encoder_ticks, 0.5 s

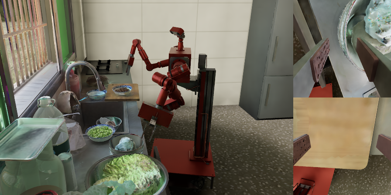R joints 166 -103 -74 -76 -23 134 -28, 551 -266 158, 25 7 -96, 27 -96 0, 94. L joints -62 -16 0 -62 -53 112 -36, 188 933 139, 33 14 -93, 94 0 34, 36. Torso joints 589. Base. Head 31 46. Camera 16 2092 784, 14 -93 -34, -99 -15 0
3935,874,1203,1179,1791,3569,1734,94,1346,1870,2050,1344,1444,3328,1642,36,589,0,0,2048,2405,2568

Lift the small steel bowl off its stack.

3935,874,1203,1179,1791,3569,1734,94,1338,1830,2140,1340,1402,3240,1634,35,589,0,0,2048,2405,2567
